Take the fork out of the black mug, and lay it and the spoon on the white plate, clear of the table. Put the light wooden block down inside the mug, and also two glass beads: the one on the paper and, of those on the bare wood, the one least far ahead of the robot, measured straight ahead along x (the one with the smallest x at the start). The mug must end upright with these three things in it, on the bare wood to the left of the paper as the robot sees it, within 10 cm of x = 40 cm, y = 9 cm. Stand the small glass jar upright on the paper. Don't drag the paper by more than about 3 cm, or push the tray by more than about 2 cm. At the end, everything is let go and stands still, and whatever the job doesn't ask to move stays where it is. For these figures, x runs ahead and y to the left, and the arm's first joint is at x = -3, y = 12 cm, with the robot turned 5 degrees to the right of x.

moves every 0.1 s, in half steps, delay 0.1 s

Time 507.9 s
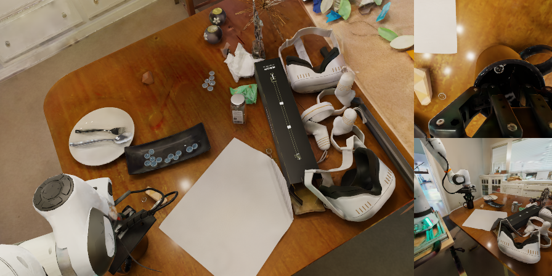C559 R423703299500600500441500419025e449553221

R506382504505500509500
R528382533513500519507
R550396559521500529507
R570430580525500536512
R578460592528500539506
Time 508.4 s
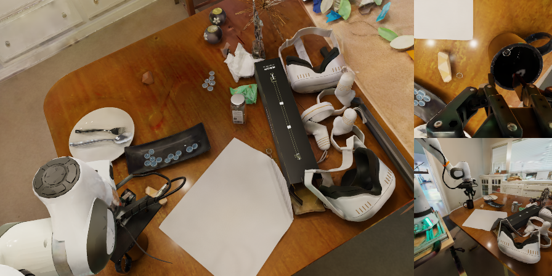C559 R428686308487599509440500420033e454551212

R571494594528500537508
R547508575521500524500
R538524580520498521500
R522522569515498514500
R516544566516496516500
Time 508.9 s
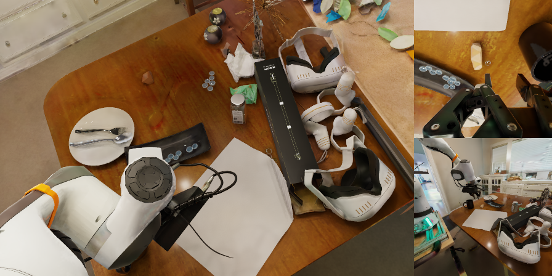C559 R439686318468592523439498421041e457552216

R507540552513496513500
R507562552515496518500
R501562546515496520500
R499562540515496520500
R500542536511496513500
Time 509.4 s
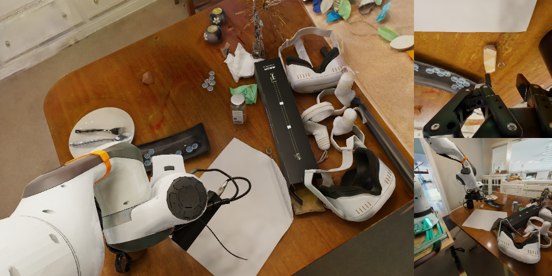C559 R443697323458585533438500422041e451555228

R497520533507496508500
R490502531504496507500
R486492528504496507500
R485490524504496507500
R488490521504498507500
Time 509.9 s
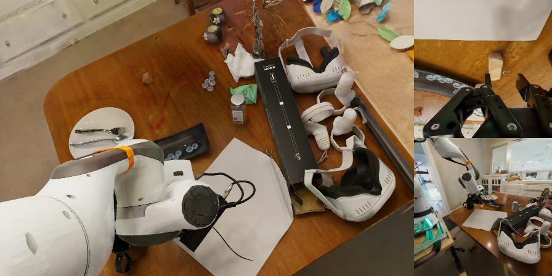C559 R443701325457584534439500421041e449558234

R491494518
R496498512
R496500506
hold
hold
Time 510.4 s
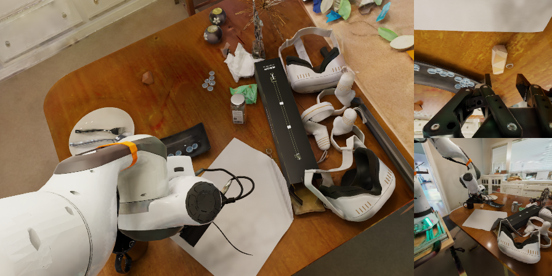C559 R442700328454582535439500421041e449558235

hold
hold
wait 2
R495524504
R489546510
R486570513
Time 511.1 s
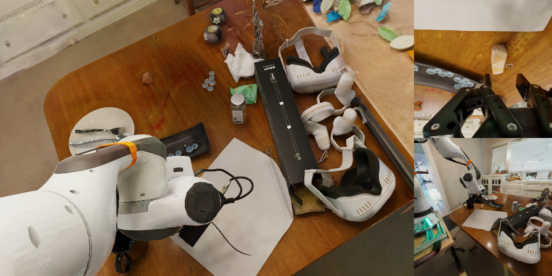C559 R442701328454581536439500421041e448559236

R484586516
R491578516
R494564515
R498542513
R500524513
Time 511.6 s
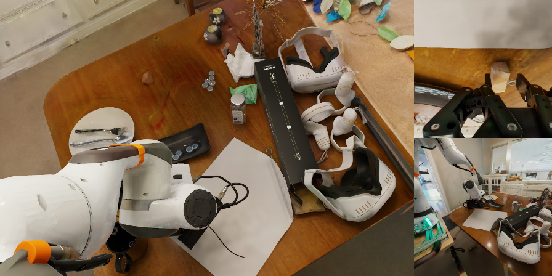C559 R439713329454582535439500421041e443565245

R501510510
R500502506
R501500504500498500460
R501498502500498500460
R501500502500498500461
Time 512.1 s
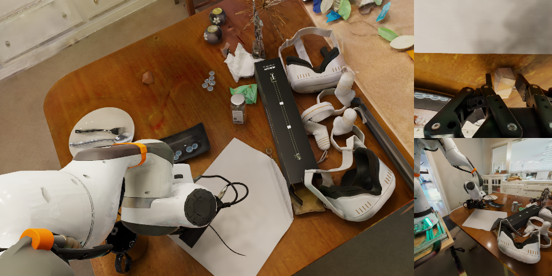C559 R439715331454582535439500421029e442567248

R500500500500498500471
R499502498500498500476
R499502498499498498476
R499502498499498498476
hold
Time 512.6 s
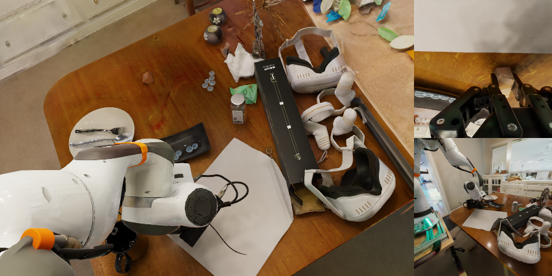C559 R439715331454582535440500420024e442567248

hold
hold
hold
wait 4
R507478496
R510454492
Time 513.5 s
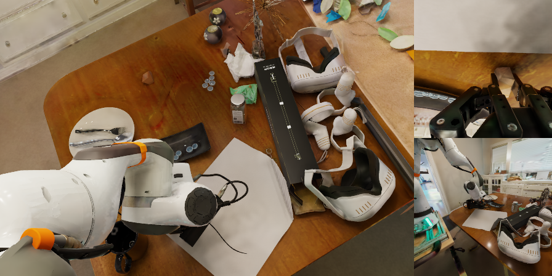C559 R439715331454582535440500420024e443566248

R518420485
R521388482
R514398480501506504490
R505422479502506506490
R498454475500506506490
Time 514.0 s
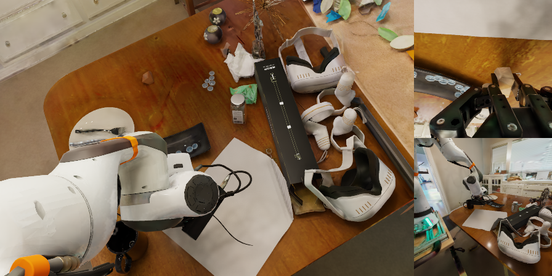C559 R442703331455583534442502419024e446562241

R498478475498506505490
R499488479497506503490
R500488483497504503490
R500486487
R497486492
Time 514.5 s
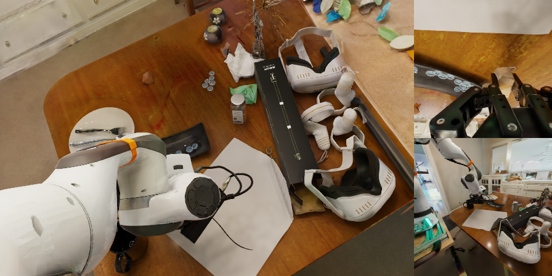C559 R442702329454582534441500420024e448559237

R497488497
R497494497
hold
hold
R501506502
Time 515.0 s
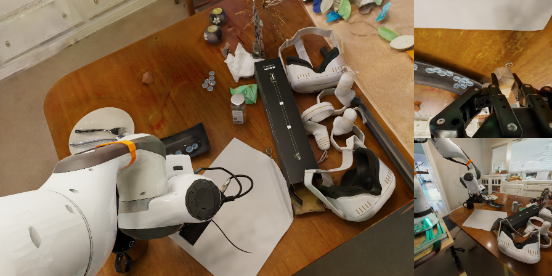C559 R442700328454582534440500420024e449558235

R501504504
R501504504
R503504503
R501504504
R501504504
R501504504
R501504504
R501504504
R501504504
R501502504
R500500506
R500500506
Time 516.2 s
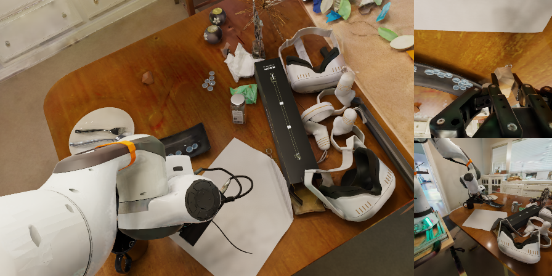C559 R442701328454582534440500420024e448558236

R499500504
hold
hold
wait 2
R499482498496500495490
R499466496492498488490
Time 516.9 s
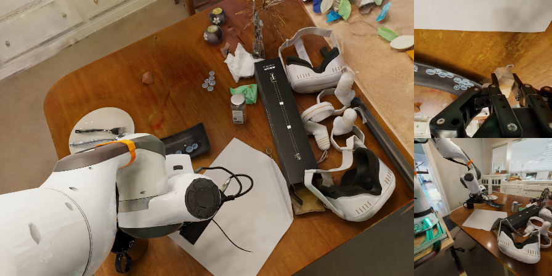C559 R442701328454582534440500420024e448558235

R494444487483494476490
R485424480479492469490
R475420471478492467490
R478434465485496475490
R479444452485496475490
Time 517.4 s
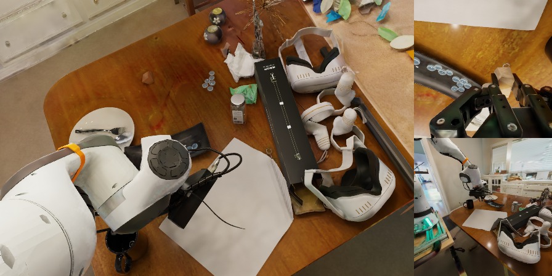C559 R441693328469593520445500416024e450556229

R489462451488498483490
R488462441483496476490
R478458431479494469490
R468452420472492463490
R462448416472492461490
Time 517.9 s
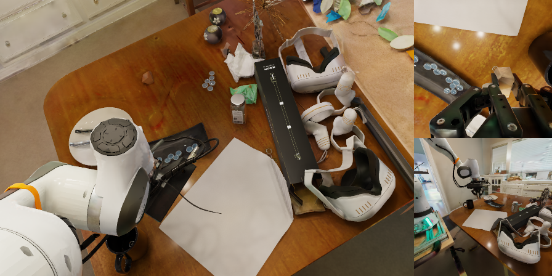C559 R437685321490599508450502414024e453553220

R465448417473492459490
R471450421474492456490
R471458423473492452490
R471464423472490450490
R473484427474490450490
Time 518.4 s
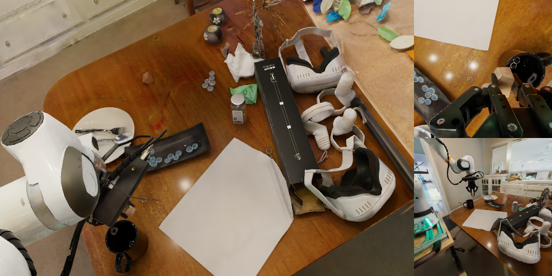C559 R429677307518598492456500410024e452552216

R474502431476490449490
R485542450477492453490
R496572470478492455490
R504592488484496467490
R509598497488500479490
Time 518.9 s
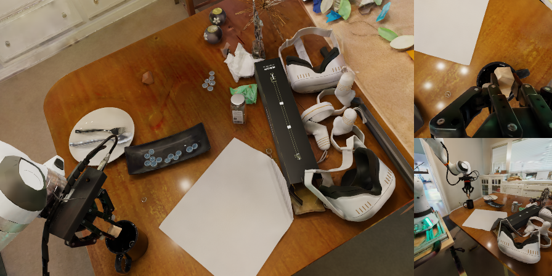C559 R425683297543589483463501407024e444554221

R509582501494502487490
R508566504496502495490
R506544504
R506530504
R508516504
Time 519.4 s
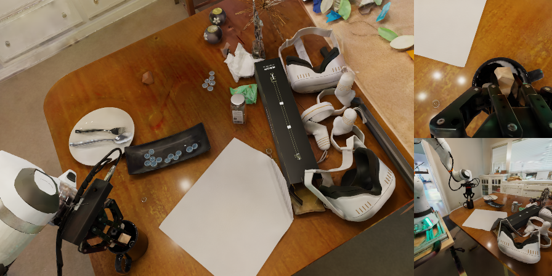C559 R425697297547586481462500407024e437558231

R508508504
R510502503
R509500501
R509500501
R509500501
R508500499
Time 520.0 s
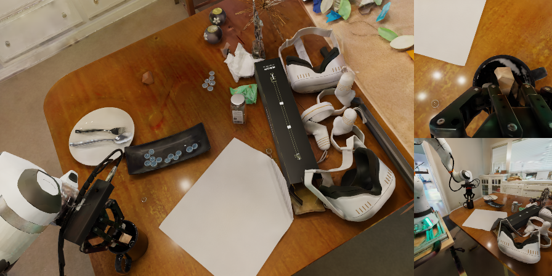C559 R425697298547586480462500407024e436559232

R506500500
hold
hold
hold
R499500496
hold
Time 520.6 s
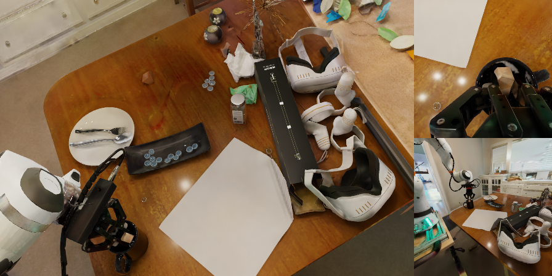C559 R426698298547586480462500408024e436559232

hold
hold
hold
R501500497499500498514
R501498497499500498508
R501498497499500498508
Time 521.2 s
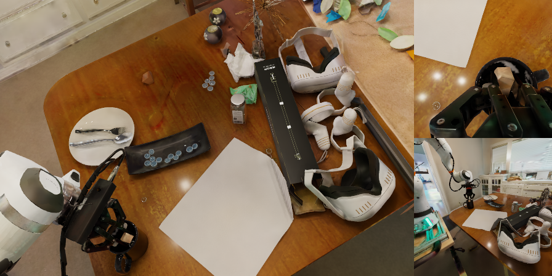C559 R426698298547586480462500408029e436559232

hold
R501474497
R501450497
R515418520502498506505
R528394543506494511505
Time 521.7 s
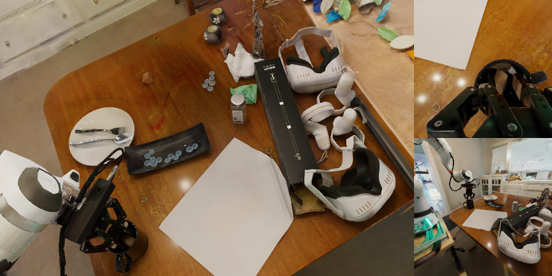C559 R426694298548585480461500408032e438558231

R559400579506490517510
R585416604505486521506
R601446622505486521511
R605470633505484521506
R599490639506484523512
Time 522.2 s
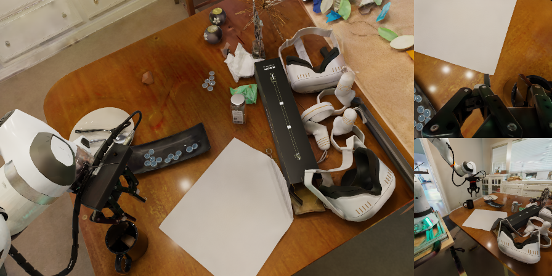C559 R441680315540591486465501406049e445556228

R594500643504482524506
R589510647504482524511
R586512652504484524506
R588514656504484524512
R589514660504484524508
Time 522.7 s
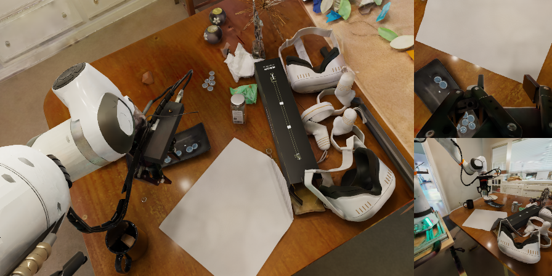C559 R461679339529595492472500404062e448560238

R590512664506482523508
R593512667506482523500
R592512669506482523500
R590512668506482523500
R589514666504482524500
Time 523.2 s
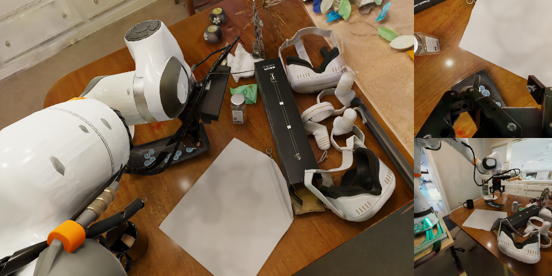C559 R480680364516599496478500402069e454572255

R587514667504482524500
R579516657504482524500
R570518647503482522500
R551520624504484518500
R535516613507484514500
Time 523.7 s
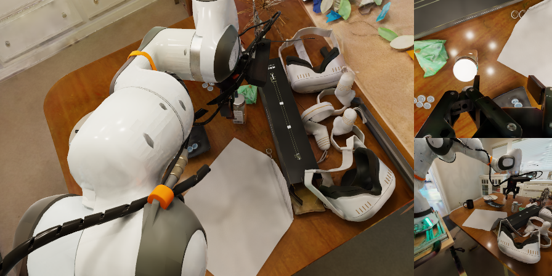C559 R498685383504600494483495402069e465593271

R511492600511486509500
R495470584516486505500
R482458565514488504500
R478470539508488506500e501538510
R479486526506490504500
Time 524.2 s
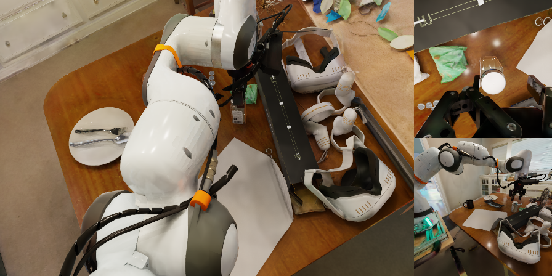C559 R501685392502600497485498401069e471610278

R484498520506490504500e500522506
R489500517505492502500
R494496513504494501500
R497490510
R499490504
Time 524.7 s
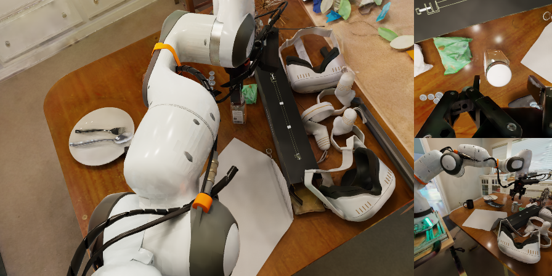C559 R499686395499600499489499401069e471613278

R501494502
hold
hold
hold
hold
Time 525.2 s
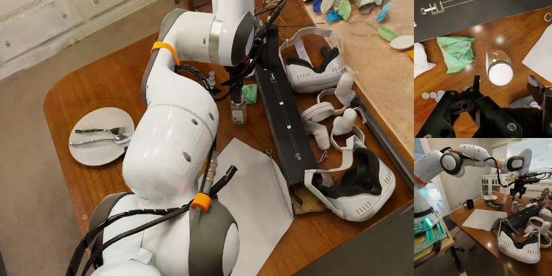C559 R499685395500600500490500400069e471613278

hold
hold
hold
R501500496
R499500496
R499498496
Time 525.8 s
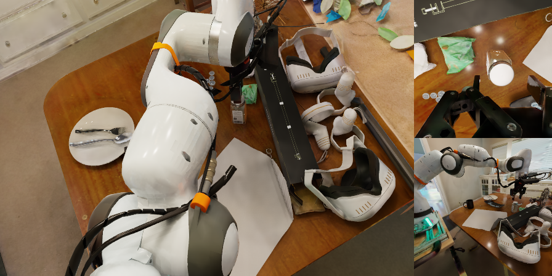C559 R499685396500600500490500400069e471613278

R499496496
R499496496
R497496499
hold
hold
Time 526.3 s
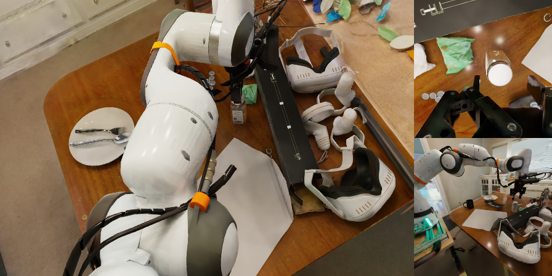C559 R499684395500600500490500401069e471612278

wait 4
R498518501500502500500
R496536501
R495554504500504500500
R495566504e500526506
R496570506
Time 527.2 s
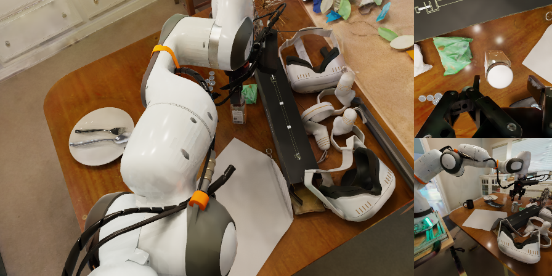C559 R499690395500600499489499401069e470613278

R498572507
R500560506
R501548508
R501532508
R499522509
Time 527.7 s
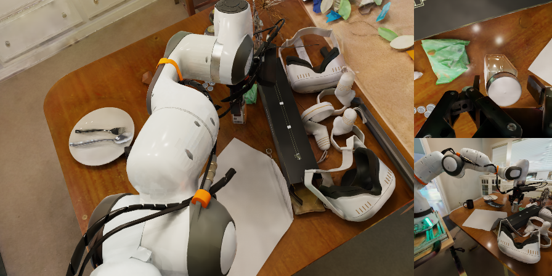C559 R499700394500600499489499401069e470615279

R499514509
R499510509
R499510509503502501460
R499508509503502501460
R499508509503502501460
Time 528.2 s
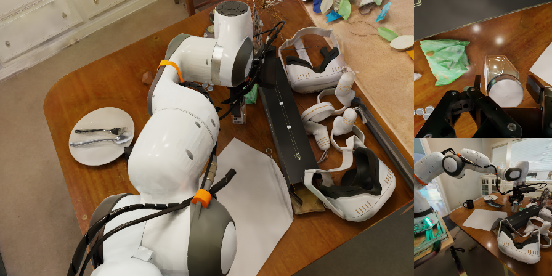C559 R499700394500600499489499401057e470616279

R499508509503502501460
R501508508501502502460
R502508506500502500460
R502508506500502500460
R501508504500500500460
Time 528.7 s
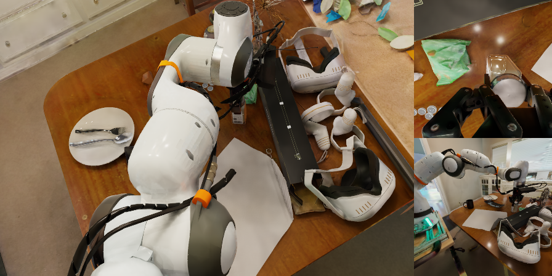C559 R498701395500600500488500401043e470616279

R501508502
R502508499
R501508497
R501508497
R501508497
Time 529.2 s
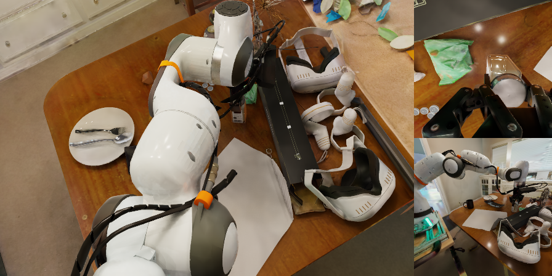C559 R498701396500600500488500401043e470618279

R501508496
R501508496
R501508496
R501488496
R501470496
R500438494
